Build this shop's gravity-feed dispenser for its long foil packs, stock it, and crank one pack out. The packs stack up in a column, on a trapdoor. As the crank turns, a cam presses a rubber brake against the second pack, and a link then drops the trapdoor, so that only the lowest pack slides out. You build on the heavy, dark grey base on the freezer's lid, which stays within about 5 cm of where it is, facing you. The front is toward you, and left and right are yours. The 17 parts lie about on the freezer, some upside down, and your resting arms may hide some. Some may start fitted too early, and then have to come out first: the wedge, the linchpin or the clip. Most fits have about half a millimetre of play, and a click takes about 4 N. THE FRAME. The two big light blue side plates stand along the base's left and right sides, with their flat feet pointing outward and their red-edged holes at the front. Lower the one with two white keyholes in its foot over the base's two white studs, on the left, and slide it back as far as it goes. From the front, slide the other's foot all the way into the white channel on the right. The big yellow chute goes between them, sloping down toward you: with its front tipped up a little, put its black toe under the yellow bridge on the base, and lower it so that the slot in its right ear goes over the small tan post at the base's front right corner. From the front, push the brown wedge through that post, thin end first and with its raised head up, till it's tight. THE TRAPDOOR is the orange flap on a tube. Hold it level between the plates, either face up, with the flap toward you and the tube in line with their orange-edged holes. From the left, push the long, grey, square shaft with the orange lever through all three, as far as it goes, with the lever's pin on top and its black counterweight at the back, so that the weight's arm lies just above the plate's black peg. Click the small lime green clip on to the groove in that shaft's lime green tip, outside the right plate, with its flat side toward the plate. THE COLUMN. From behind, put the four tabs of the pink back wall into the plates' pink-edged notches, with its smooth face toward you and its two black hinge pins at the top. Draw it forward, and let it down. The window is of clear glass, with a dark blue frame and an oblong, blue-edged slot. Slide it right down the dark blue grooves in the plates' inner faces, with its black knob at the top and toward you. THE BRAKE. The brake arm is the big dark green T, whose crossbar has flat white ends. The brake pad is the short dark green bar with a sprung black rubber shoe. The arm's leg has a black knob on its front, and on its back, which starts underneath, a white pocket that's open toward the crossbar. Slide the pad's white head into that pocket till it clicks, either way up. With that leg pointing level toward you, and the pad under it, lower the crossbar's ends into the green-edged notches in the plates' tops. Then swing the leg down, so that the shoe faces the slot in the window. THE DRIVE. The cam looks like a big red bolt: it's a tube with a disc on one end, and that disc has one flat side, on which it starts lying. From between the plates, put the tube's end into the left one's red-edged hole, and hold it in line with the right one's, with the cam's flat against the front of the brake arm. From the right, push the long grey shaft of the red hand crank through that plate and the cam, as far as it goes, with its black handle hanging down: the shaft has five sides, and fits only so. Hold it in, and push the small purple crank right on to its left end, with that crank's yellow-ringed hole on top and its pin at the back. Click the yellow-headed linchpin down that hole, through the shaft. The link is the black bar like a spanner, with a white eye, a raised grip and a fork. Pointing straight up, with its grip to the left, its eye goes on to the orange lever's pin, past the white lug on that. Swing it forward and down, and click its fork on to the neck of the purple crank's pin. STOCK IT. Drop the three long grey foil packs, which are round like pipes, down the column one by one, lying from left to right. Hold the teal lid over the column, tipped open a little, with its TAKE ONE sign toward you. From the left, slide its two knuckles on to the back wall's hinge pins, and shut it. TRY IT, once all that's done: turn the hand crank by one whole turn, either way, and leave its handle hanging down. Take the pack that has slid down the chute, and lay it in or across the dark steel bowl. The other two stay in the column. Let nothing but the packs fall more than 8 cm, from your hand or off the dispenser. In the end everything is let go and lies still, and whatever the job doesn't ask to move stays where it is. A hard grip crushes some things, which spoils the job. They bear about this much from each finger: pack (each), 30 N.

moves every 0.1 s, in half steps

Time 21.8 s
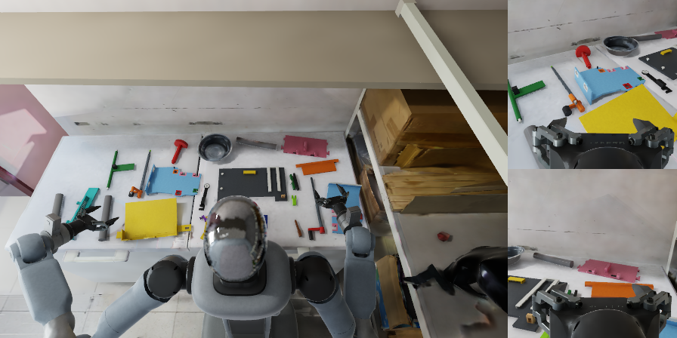C556 R575755399478529593597501523104e581763245 L347757370540559570587500451104e368728245

L504504513501504506500
L507506527502510514500
L515510544503518523460e471464525
L517512555502522529460e466456532
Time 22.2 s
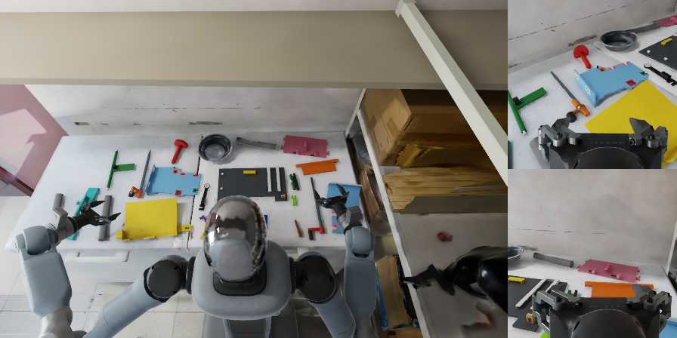C556 R575755399478529593597501523104e581763245 L347758377538562568582512444085e364725248

L520518553500522528460
L519514555502522529460
L518514553502522529464
L520512553502522529476
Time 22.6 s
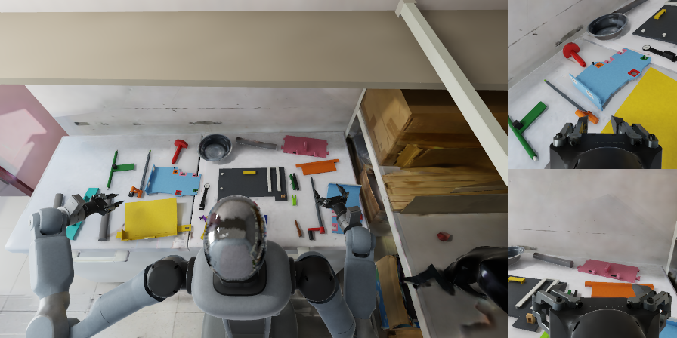C556 R575755399478529593597501523104e581763245 L350761388534569564567529432034e358720257

L518512551502522529490
L518510551502522531500
L518510549502522531500
L520510549502522529500
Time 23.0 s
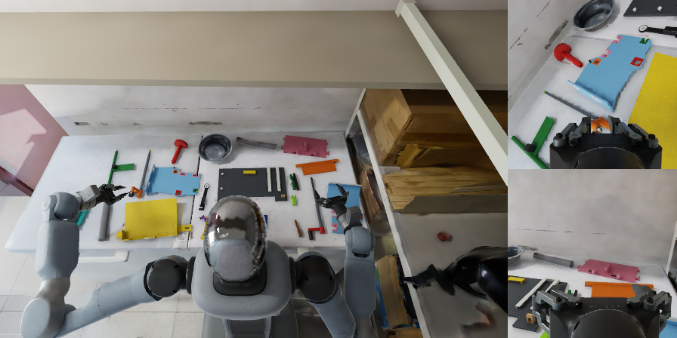C556 R575755399478529593597501523104e581763245 L353763399527575560547544424028e354715266

L518510547500522528500
L519508545500522528500
L519506545502522529500
L517508542502522529500
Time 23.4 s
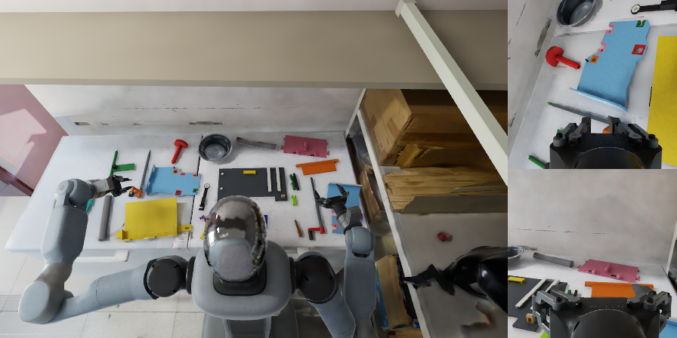C556 R575755399478529593597501523104e581763245 L355764408521579558527552419028e351711274

L519508541502522529500
L517508540502522529500
L517508538502522529500
L518508536502522529500
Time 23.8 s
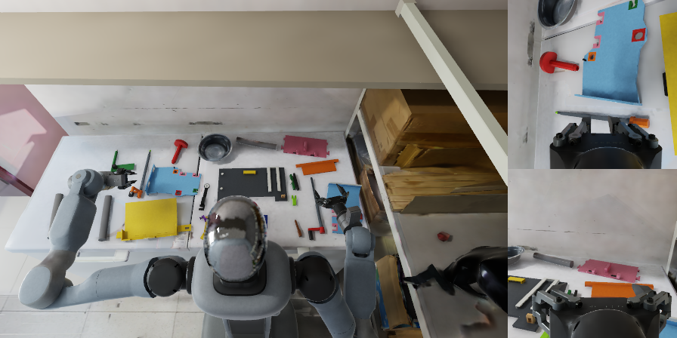C556 R575755399478529593597501523104e581763245 L358765418511581557499558418028e349707284

L518508535502524529500
L518508533502524529500
L514510530502522529500
L517510526502522529500
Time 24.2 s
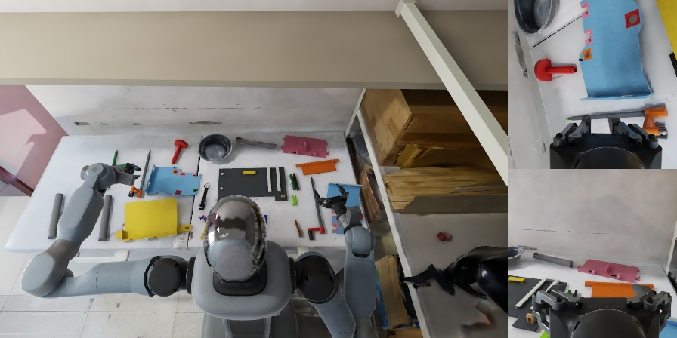C556 R575755399478529593597501523104e581763245 L360766425502581558473557422028e349704291

L515512524502524529500
L515514522503524527500
L512518518501524526500
L512518514501524526500
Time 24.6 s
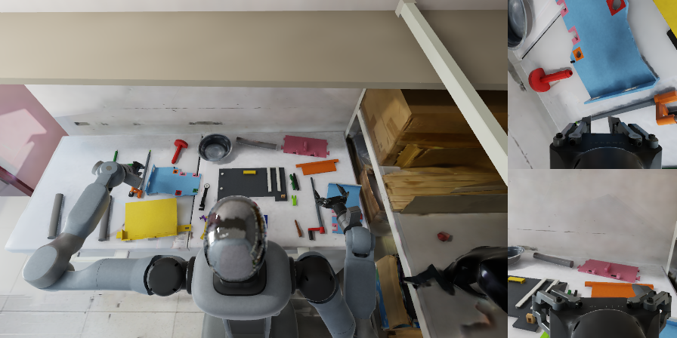C556 R575755399478529593597501523104e581763245 L362768430496580560449550430028e349703295

L513518512503524527500
L513522508501526526500
L514522502501526526500
L512520502501526524500
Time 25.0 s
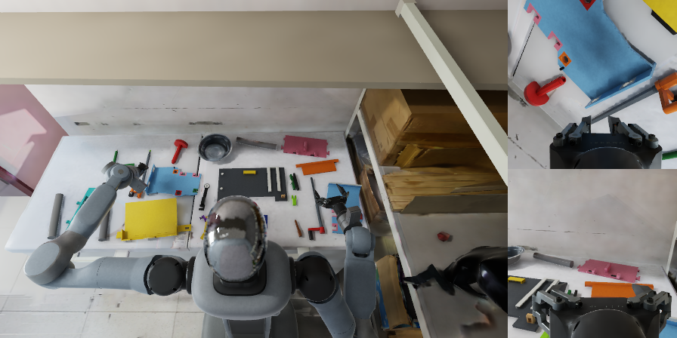C556 R575755399478529593597501523104e581763245 L363771432491577563428539443028e349702297

L513520496501526522500
L509518493501526524500
L509518489501528524500
L507514489501528522500
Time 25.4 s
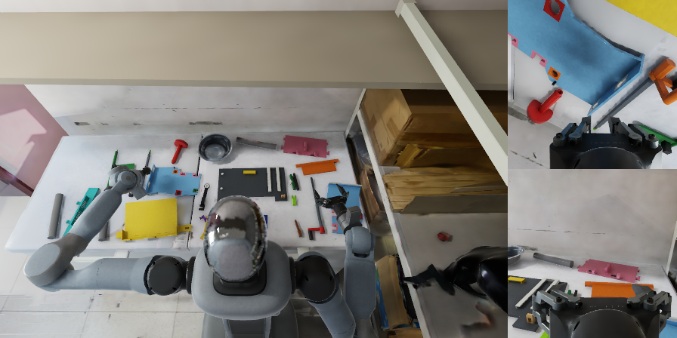C556 R575755399478529593597501523104e581763245 L365773432490574566412524460028e349703295

L504514482501526520500
L504512482501528522500
L503514478499528522500
L503512478499528520500
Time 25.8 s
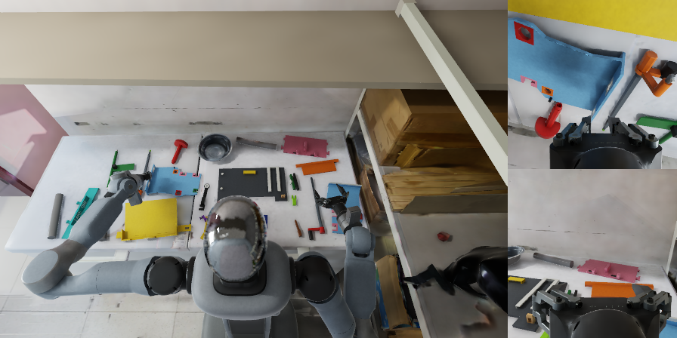C556 R575755399478529593597501523104e581763245 L365775429492572569402509480028e349704290

L499512476500526518500
L499512476500524514500
L499510480500518512500
L498508482499512510500
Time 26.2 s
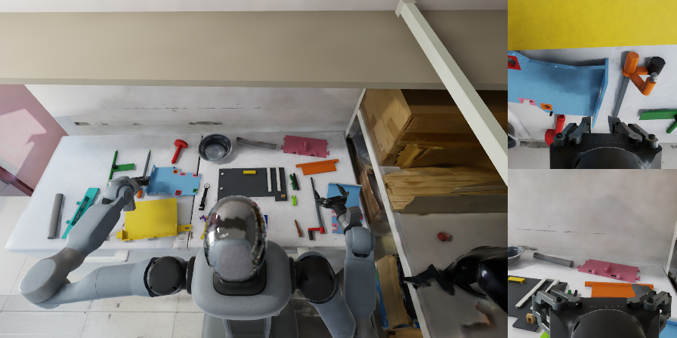C556 R575755399478529593597501523104e581763245 L365776425495570571400498495028e349705284

L502506484499512508500
L498506486499514506500
L498506486499512506500
L494504487501510508500
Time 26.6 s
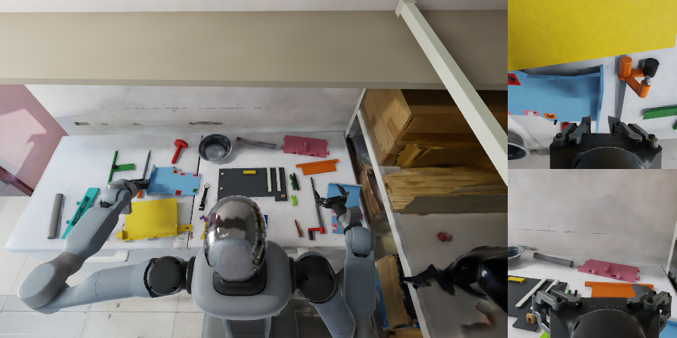C556 R575755399478529593597501523104e581763245 L365777422498570571400492505028e349706281

L497502492499506504500
hold
hold
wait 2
L499520522
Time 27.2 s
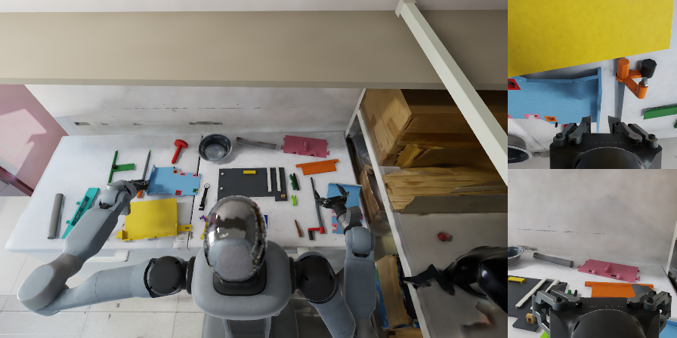C556 R575755399478529593597501523104e581763245 L365778422499570571401491507028e349706281

L500538544
L500536532
L493530521
L493530525
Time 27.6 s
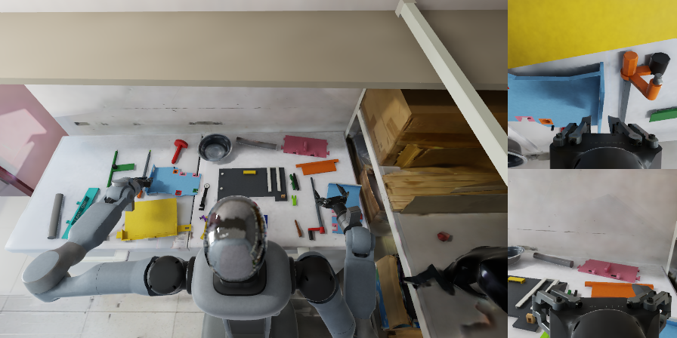C556 R575755399478529593597501523104e581763245 L365784429499570571401492507028e349704290

L497526520
L495518511
L495510505
L498506502
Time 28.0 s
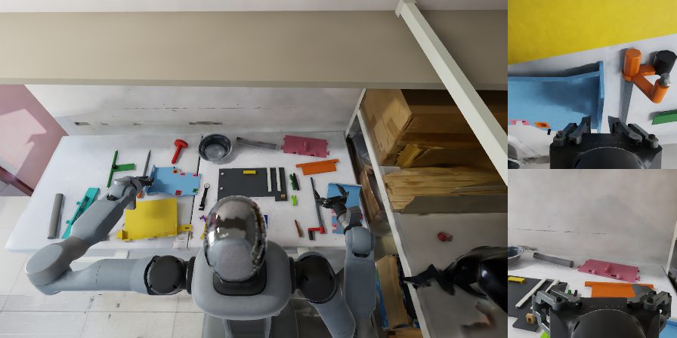C556 R575755399478529593597501523104e581763245 L364786432498570571401491506028e349703294

L500504498500500500473
L502504498500500500473
L500504498500500502484
hold
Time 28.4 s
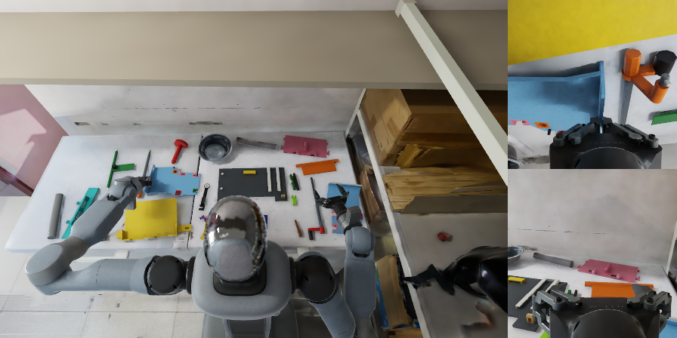C556 R575755399478529593597501523104e581763245 L364786432498570571401491506005e349703294

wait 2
L500498500
L500494500
L500482500
L500470500
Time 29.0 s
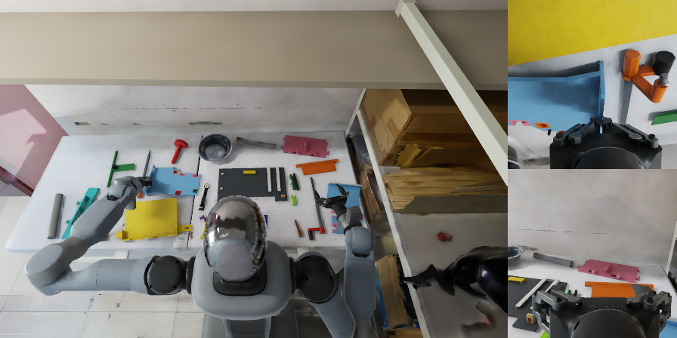C556 R575755399478529593597501523104e581763245 L364786431498571570401491507005e349703294

L500460502
L501452508
L502462512
L501476510
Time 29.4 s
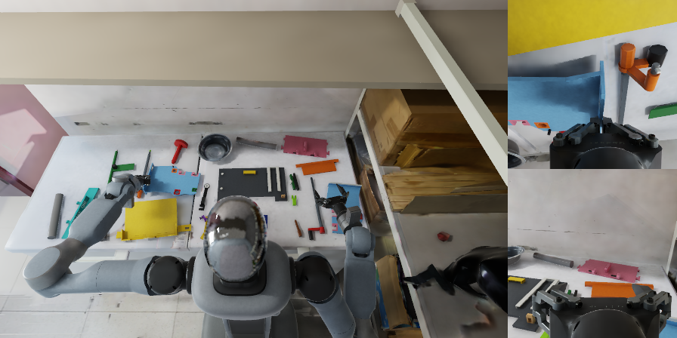C556 R575755399478529593597501523104e581763245 L364782431498572570401490507005e349703292

L499484506
L499484508
L501484508
L501484508
L501488506
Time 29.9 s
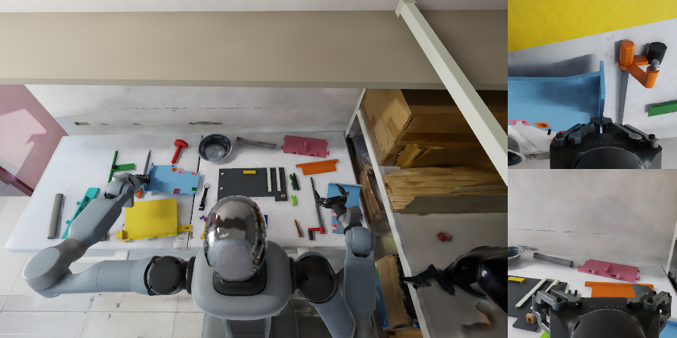C556 R575755399478529593597501523104e581763245 L364780431498571570401490507005e349704292

L499494504
hold
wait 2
R489494507503494494500 L521490507500502498496
R476486513506490487500 L543482513501504496496
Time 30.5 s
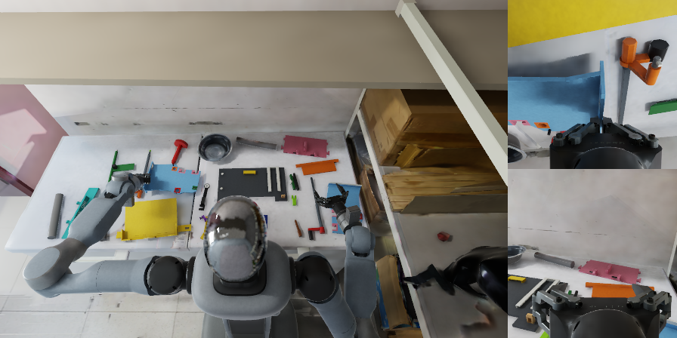C556 R574754400476529593597497525104e583762245 L366779432499571571401492507005e349703293

R467482518508486483460e555464509 L562472522501506496496
R461480519508484483460e565456510 L566468522502506496496
R462486517506486481460 L565468524502506496496
R462484517508486481460 L563470526501506496496
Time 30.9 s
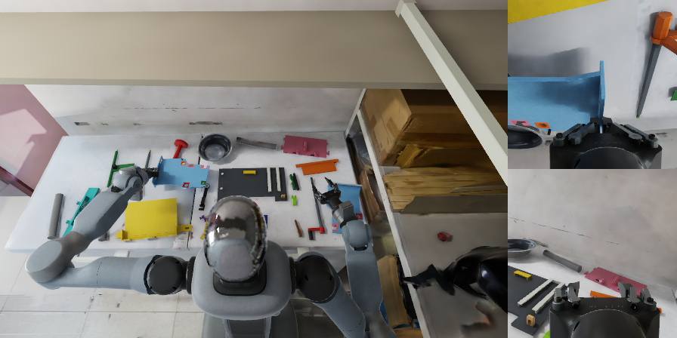C556 R567751404471526592592483534056e594756248 L379773437504570571401495510005e349702298

R457480519508484481467e549470526 L563466530501506496496
R457480519508484481480e553464529 L558466532
R457482519508486481493 L557466531500504498496
R455482519510486483500 L558466532
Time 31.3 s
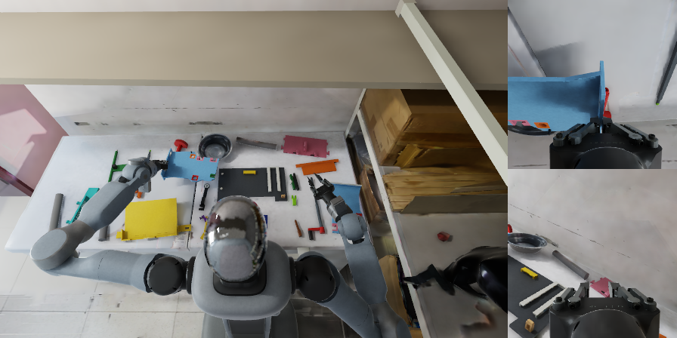C556 R558747408464525590585468542031e603750255 L391766443507570571401498512005e350700307

R453478518510484483500 L554464533
R453482518510486481500 L554464533500502500496
R453480518512486481500 L554464533
R449482518510484483500e541466545 L550462535500502500496
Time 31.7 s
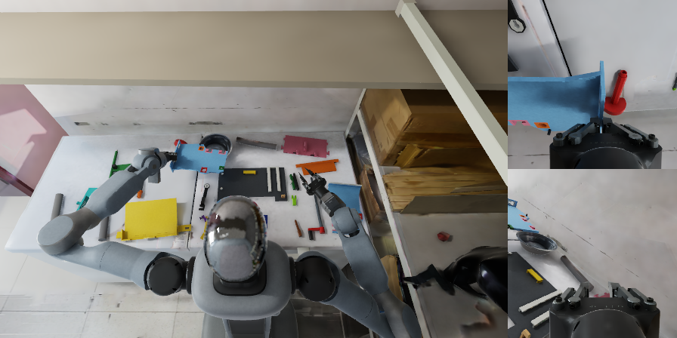C556 R548743412458523588575454548031e610746263 L403758450508570571401498513005e352696317

R449482520512486483500e542464552 L550462533
R447486520512486481500 L550460533e520462547
R445486517510486481500 L553460531500502500496e522458547
R445484519512486483500 L549458530
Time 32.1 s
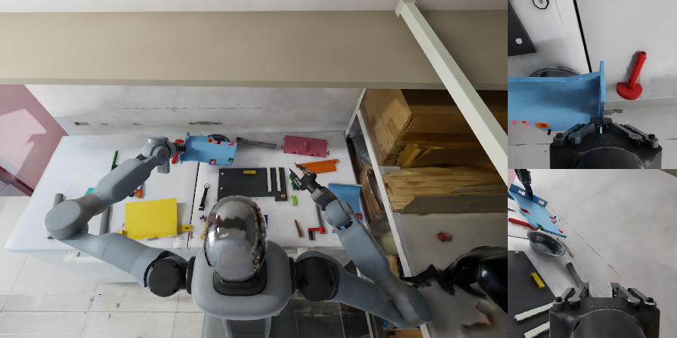C556 R539740415453522585564442550031e617739273 L413751455510570571401499514005e356690326

R443486521514486484500 L545462530
R445488521514486484500 L551462529498502500496
R441488523514486484500 L553456529
R440488525516488484500 L549456528e537450541
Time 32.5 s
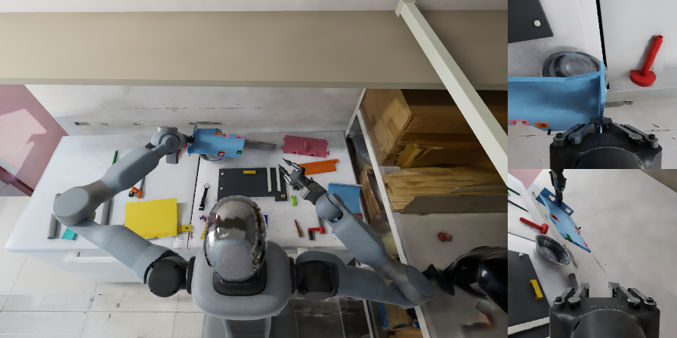C556 R525737420446519582549428549031e621736288 L425742461511571570401500515005e362684336

R440488525516488486500 L549458526e539446539
R436490526516486488500 L539462523
R434492526516486488500 L532470520500498502496
R432492526516488488500 L530474518
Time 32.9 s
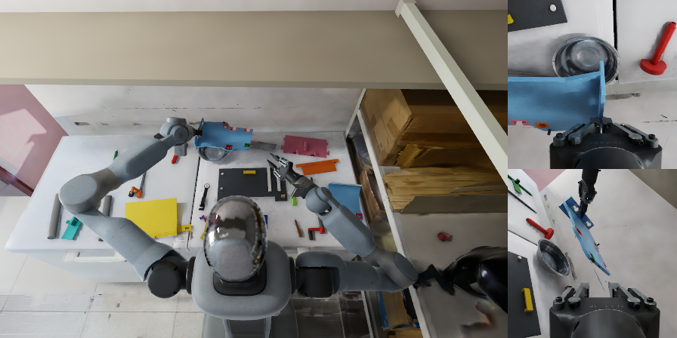C556 R512735425440515579537418544031e617743301 L434735465510571570401500515005e369676342

R432492526516488488500 L526476515
R432494526516488488500 L515484512e523468511
R432496526516488488500 L511488509e521466507
R458498515509492493500 L505490507
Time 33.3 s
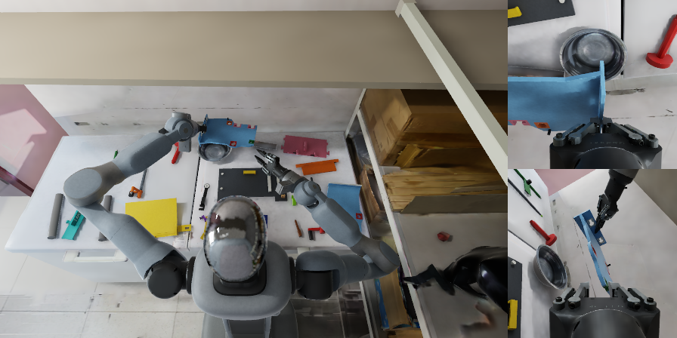C556 R498734430435512575526411537031e610750314 L438732467510571570401499515005e373671344

R458500515511492495500 L499498504
R443500521515490490500 L496504501
R431502523515490490500 L496502501
R460498515509494495500 L498502502e510480499
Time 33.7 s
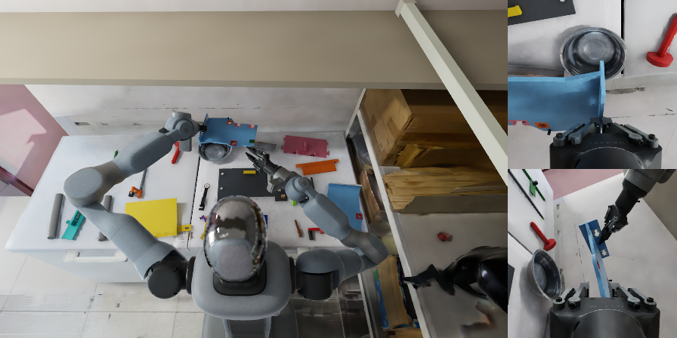C556 R488734433431509572518406529031e604754322 L438732467510571570401500515005e373671345

R458502513509494495500 L498502502e512476500
R443500519515492490500
R427502521515488490500
R458502515509494495500
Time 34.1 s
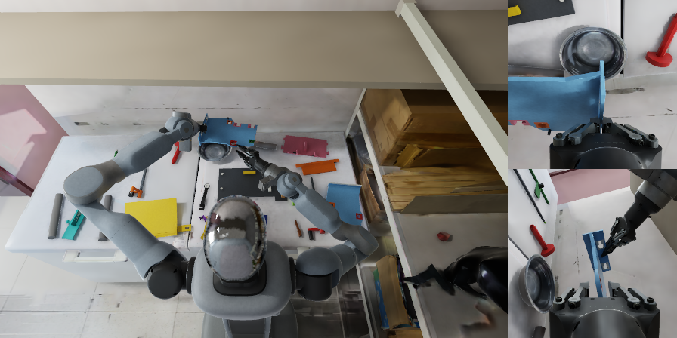C556 R476734437427506569511403520031e597756330 L438732467510571570401499515005e374668344

R460504515509494495500
R441502519515492492500 Le510478497
R435500520517492492500 Le512476498
R458502513511494495500
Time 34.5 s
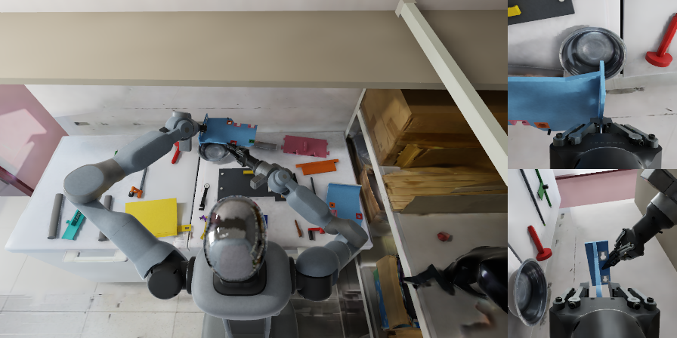C556 R466734440424503565505401511031e591758337 L438732467510571570401499515005e375666344

R466504512506496497500
R466500512509496495500
R465500508509496495500
R475500509506498497500e476508513
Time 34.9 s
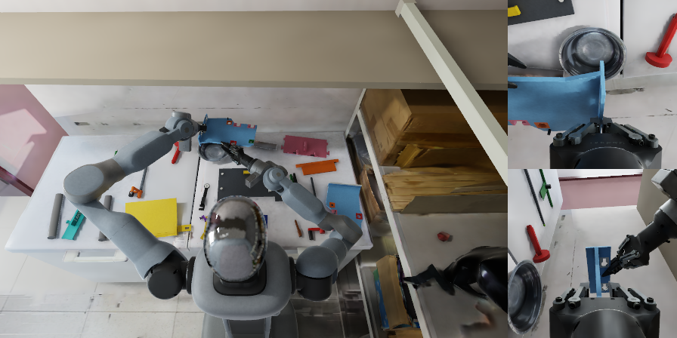C556 R459734442423502563502400505031e587758341 L438732467510571570401499514005e375665344

R477502505504498499500e481508510 Le510480497
R483502504504498499500 Le512478498
R485502504
R485498504504498499500
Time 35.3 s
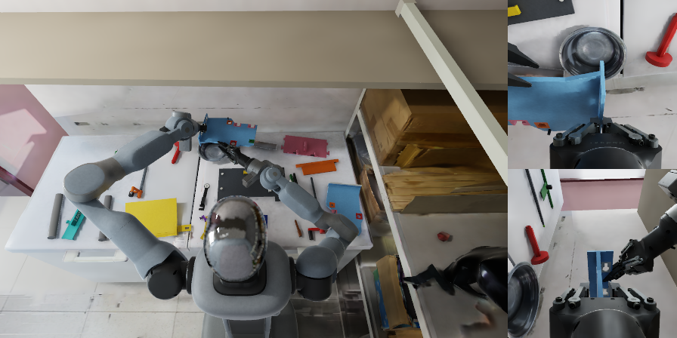C556 R456735443422501563501400503031e584759343 L438732467510571570401499515005e376663343

R486498502
R486500502504498499500
R488500502
R494500501 Le510484499
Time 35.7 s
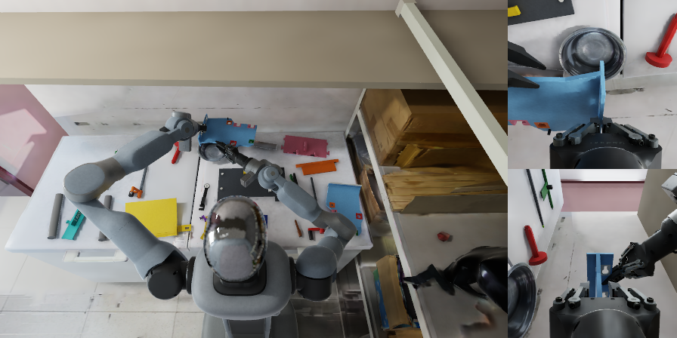C556 R454735443421500562500400500031e583759344 L438732467510571570401499514005e376663343

Le508486499
hold
hold
hold
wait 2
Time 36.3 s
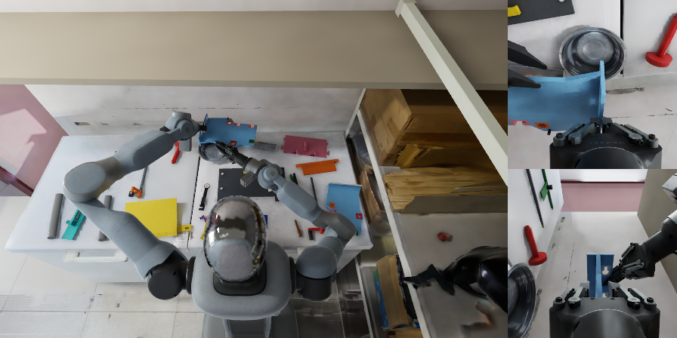C556 R454735443421500562500400500031e582759344 L438732467510571570401499515005e377662343

hold
hold
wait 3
R484500514
R471498525
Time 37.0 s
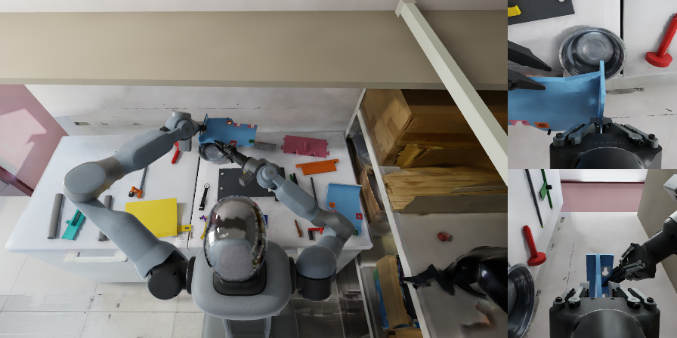C556 R451734444421500562500400500031e580759345 L438732467510571570401499514005e377661343

R470500527
R483502520
R488504517
R486502514
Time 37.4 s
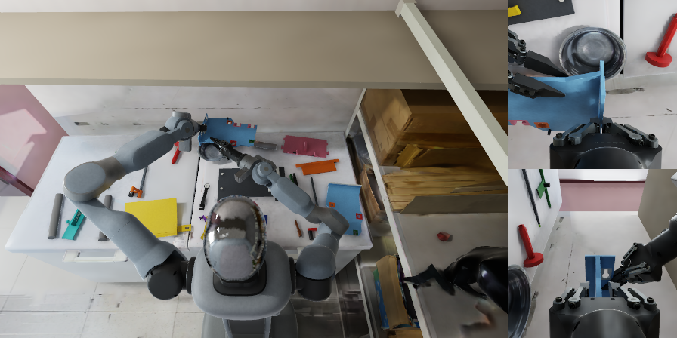C556 R447734448421500562500400500031e576758349 L438732467510571570401499514005e377661343

R486502512
R491502511
R491502511
R493502507
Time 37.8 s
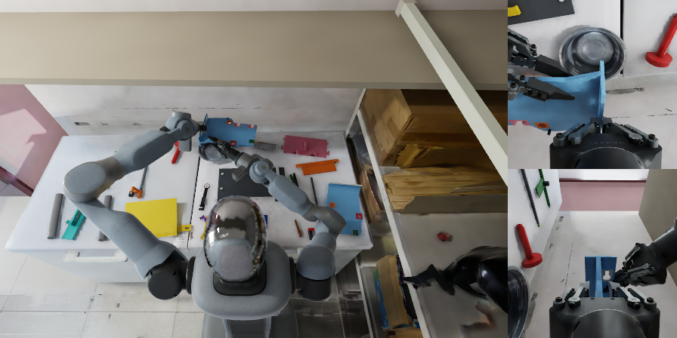C556 R445734450421500562500400500031e573758351 L438732467510571570401499514005e377661343

R493500507
R493502509
R495500505
hold
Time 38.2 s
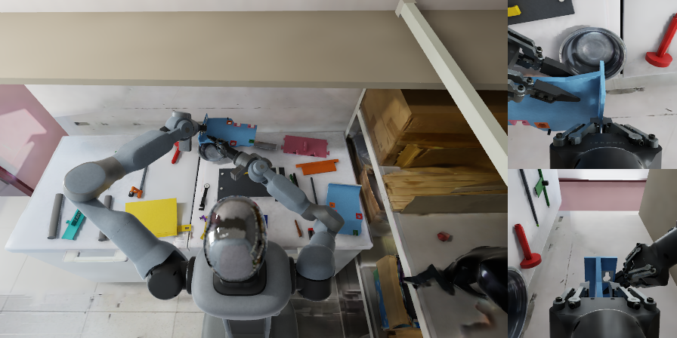C556 R443734451421500562500400500031e572758352 L438732467510571570401499514005e377661343

R502502502500500500470
R502502502500500500470
R502502502498500500481
R502500500500500500493
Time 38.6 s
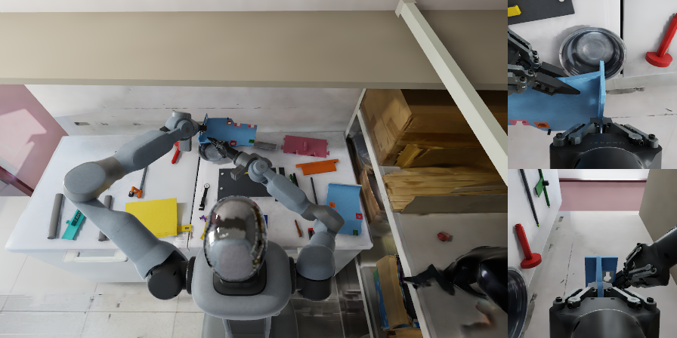C556 R443734451421500561500400500008e572758352 L438732467510571570401499514005e377661343

R500500500500500500492
R500500500500500500492
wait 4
L500500500500498500514
L500500500500498500512
L500502500500500502509
R500496500 L498506498
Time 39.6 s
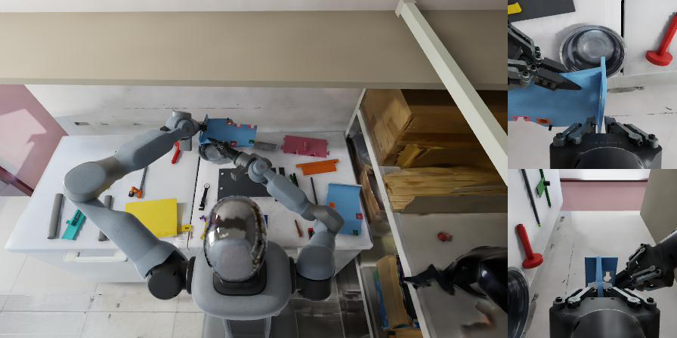C556 R443735451421501561500400501008e572758352 L438731468509570571401499514015e377661343

R500496500 L498506498
R500496500 L498506498
R502496500 L498504498
L499496490
L498486482
L496470471
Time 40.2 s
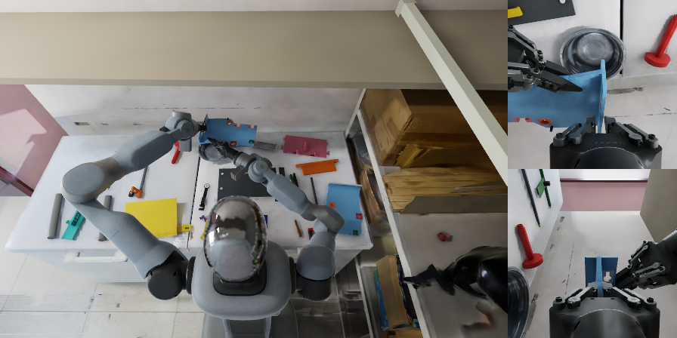C556 R443735451421501561500400501008e572758352 L438729465509571570401499514016e377660341

L493460463
L495456459
L495456459
R499506496499498492492 L490468470499498490500e483486460
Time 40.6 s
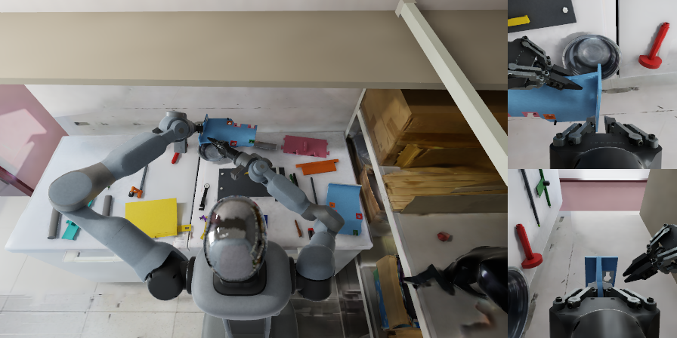C556 R443735451421501561499400501008e572757352 L437721457510571570401500514016e372659334

R499512492498498484492 L480480479498496484500e481496461
R498520484498496471492 L460486479497490475500
R499526476498494466492 L457486470496488469500
R501524474499494464492 L458488464496486467500
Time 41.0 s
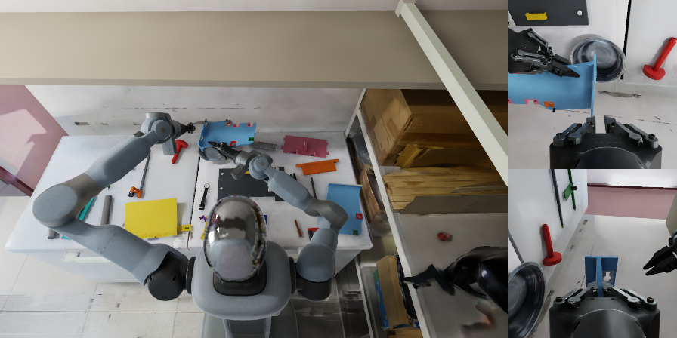C556 R444740448421519559478403502008e575751356 L429718452518570569402519506016e365663324

R502528472497496463492 L465492461494488467500
R504526470499496464492 L471502458494490467500
R506526470499494464492 L477508455494490467500
R508528469499496464492 L488516450492492465500
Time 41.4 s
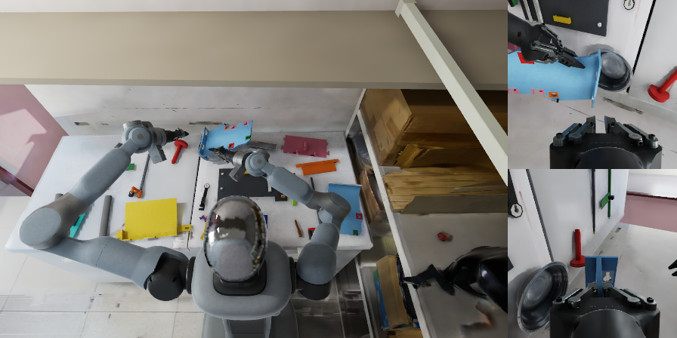C556 R445746442428541556452412503009e576743361 L424719443530567567410543497016e356674313

R508528469499496464492 L494516449492494465500
R508528465499496464492 L500520450490494466500
R509528463499496464492 L505520448490494466500
R509528461497496463492 L507522448490496466500
